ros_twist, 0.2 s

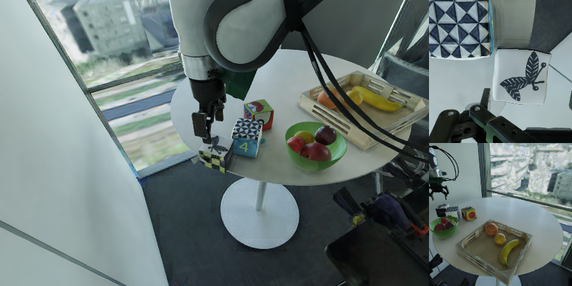R 524 393 131, -1 0 -100, -70 71 1, 88. Camera 143 533 496, 66 -24 -71, -42 -90 -9

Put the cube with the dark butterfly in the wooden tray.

twist: {linear: {x: 0.007, y: -0.002, z: -0.046}, angular: {x: 0.00, y: 0.01, z: -0.12}}
gripper: {position: 0.088}
